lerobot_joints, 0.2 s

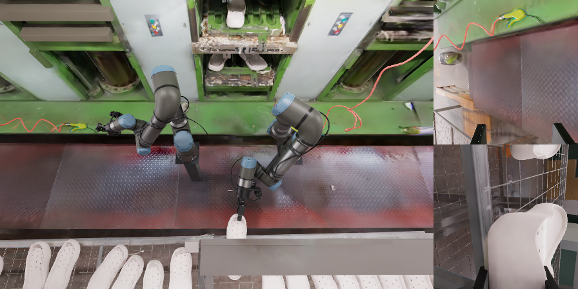R joints 49 -107 -131 26 116 -109, -438 35 502, -87 14 -46, -47 2 88, 46. L joints 15 -90 -145 15 75 100, 72 881 481, 8 77 -63, -1 -63 -78, 61. Camera -500 153 1663, 38 0 -92, 0 -100 0
{"right_j1.pos": 49.4, "right_j2.pos": -106.7, "right_j3.pos": -130.9, "right_j4.pos": 25.6, "right_j5.pos": 115.8, "right_j6.pos": -109.3, "right_grip.pos": 53, "left_j1.pos": 15.1, "left_j2.pos": -90.2, "left_j3.pos": -145.1, "left_j4.pos": 15.4, "left_j5.pos": 74.9, "left_j6.pos": 100.2, "left_grip.pos": 70}

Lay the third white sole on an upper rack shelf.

{"right_j1.pos": 58.1, "right_j2.pos": -117.9, "right_j3.pos": -117.8, "right_j4.pos": 25.4, "right_j5.pos": 114.8, "right_j6.pos": -105.2, "right_grip.pos": 8, "left_j1.pos": 15.1, "left_j2.pos": -90.2, "left_j3.pos": -145.1, "left_j4.pos": 15.4, "left_j5.pos": 74.9, "left_j6.pos": 100.2, "left_grip.pos": 70}
